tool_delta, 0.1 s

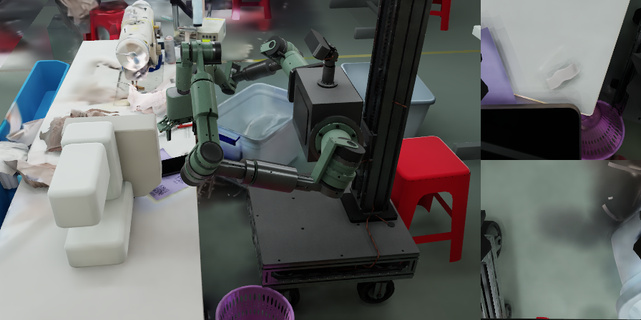R -130 1139 1936, 2 100 -3, -12 3 99, 75. L -185 828 1346, -12 95 27, 92 0 39, 75. Camera 892, 0 56 83, 100 0 0

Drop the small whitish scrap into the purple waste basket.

R500500500500500500500 L497502507497492515485
